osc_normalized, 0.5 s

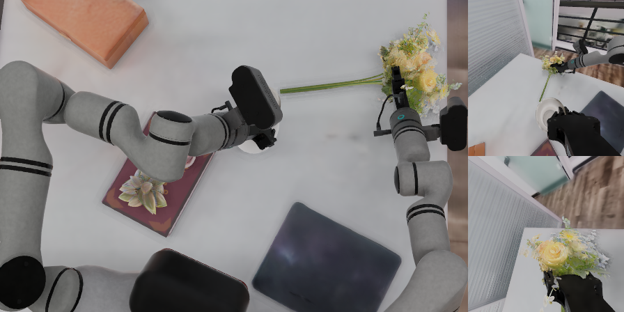R 613 -217 90, 69 19 -69, -56 -47 -69, 63. L 394 -8 269, 45 -31 -84, -64 -77 -5, 8. Camera 133 -51 1344, 16 7 -98, 39 -92 0

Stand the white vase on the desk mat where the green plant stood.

[0.140, 0.036, -0.132, 0.004, -0.004, 0.004, -1.00, -0.096, -0.450, -0.003, 0.000, 0.000, 0.000, 1.00]
